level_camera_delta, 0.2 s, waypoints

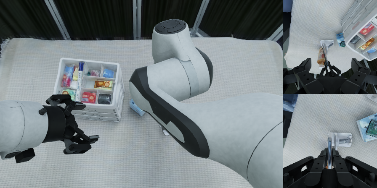R 105 679 217, 12 96 -25, -44 28 85, 9. L -131 528 124, 46 86 23, -45 0 89, 85. Camera 884, 1 93 36, 100 -1 0

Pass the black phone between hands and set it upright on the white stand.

R502505507501499499491 L498501501501500500501
